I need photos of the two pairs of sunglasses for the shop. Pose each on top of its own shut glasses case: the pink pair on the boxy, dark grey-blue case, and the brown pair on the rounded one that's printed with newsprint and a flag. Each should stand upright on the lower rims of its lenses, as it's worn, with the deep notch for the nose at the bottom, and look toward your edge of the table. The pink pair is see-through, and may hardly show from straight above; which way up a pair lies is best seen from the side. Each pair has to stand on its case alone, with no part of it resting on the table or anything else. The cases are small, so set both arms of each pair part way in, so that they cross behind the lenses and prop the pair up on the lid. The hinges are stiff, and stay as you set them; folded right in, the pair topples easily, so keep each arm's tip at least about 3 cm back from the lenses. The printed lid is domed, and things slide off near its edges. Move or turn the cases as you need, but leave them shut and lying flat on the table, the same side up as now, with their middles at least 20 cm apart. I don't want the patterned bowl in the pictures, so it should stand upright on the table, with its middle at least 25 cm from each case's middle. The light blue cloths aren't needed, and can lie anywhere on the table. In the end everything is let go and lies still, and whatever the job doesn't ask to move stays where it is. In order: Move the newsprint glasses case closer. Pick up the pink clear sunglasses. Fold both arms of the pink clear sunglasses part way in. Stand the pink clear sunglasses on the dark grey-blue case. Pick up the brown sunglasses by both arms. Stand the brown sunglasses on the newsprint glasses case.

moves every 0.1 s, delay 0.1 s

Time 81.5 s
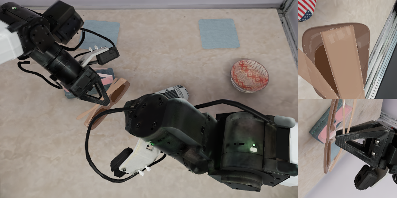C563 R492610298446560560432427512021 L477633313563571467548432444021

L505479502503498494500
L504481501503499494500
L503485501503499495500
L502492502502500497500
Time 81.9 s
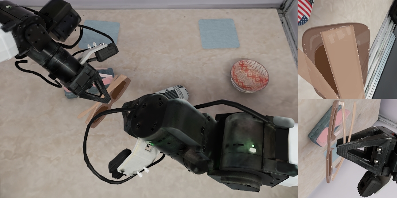C563 R492610297445560559433427512021 L478628313567568470545431444021

L501499502
L500503502
L500504501
L500504501
L500504501
L500504501
L500503501
L500503501
L500503501
L500503501
L500503501
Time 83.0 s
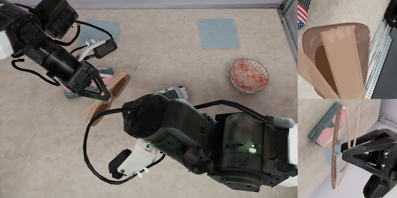C563 R492610297445560559433427512021 L479627313568567471545431444021

hold
hold
hold
hold
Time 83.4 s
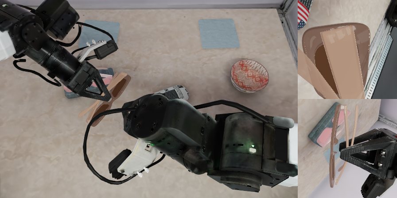C563 R492610297445560559433427512021 L479628313568567470545430444021

hold
hold
hold
hold
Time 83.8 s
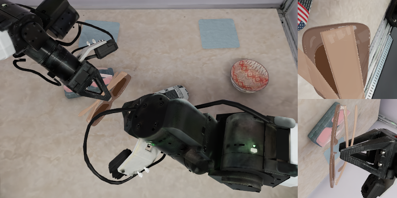C563 R492609297445559559433426512021 L479628313568567470544431443021

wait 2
R501507508
R501512515500501501500
R501522529500502503500
R499525541500503507500
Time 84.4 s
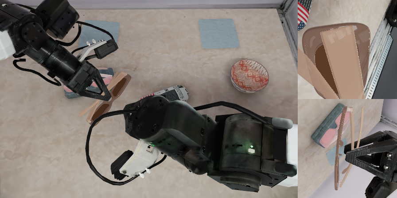C563 R493614299446561558432428513021 L479628313568567470544431443021

R492523545501502508500
R483520542501500508500
R474517533502498507500
R472520526501498505500
